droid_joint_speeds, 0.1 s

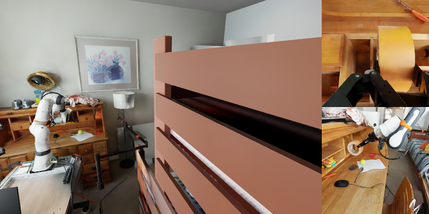R joints -52 21 39 -137 -20 206 -6, 666 -80 259, 80 8 -59, -10 99 0, 48. Camera -1668 -699 1016, 92 -27 -28, -28 -96 0

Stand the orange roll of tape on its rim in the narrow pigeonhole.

[0.30, 0.18, -0.17, 0.33, 0.18, -0.13, -0.13, 0.90]
